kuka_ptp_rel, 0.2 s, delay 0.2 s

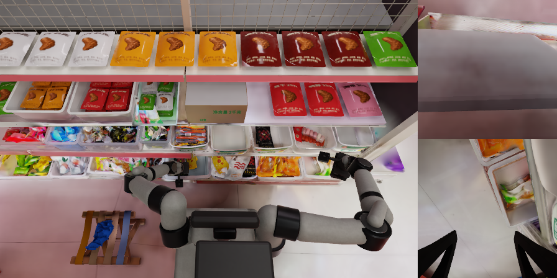R joints -76 94 -86 -90 11 5 -56, 301 -535 540, 11 -4 -99, 91 -39 12, 69. L joints -46 41 -88 -74 -79 -10 -26, 412 233 243, 35 3 -94, -6 100 1, 61. Camera -106 33 1592, 47 2 -88, 2 -100 -1

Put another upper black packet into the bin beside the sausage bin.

R: GRIP(69.6)
L: PTP_REL {A1 -0.91, A2 1.31, A3 -0.77, A4 -2.33, A5 -0.01, A6 1.06, A7 -1.04}
L: GRIP(21.0)
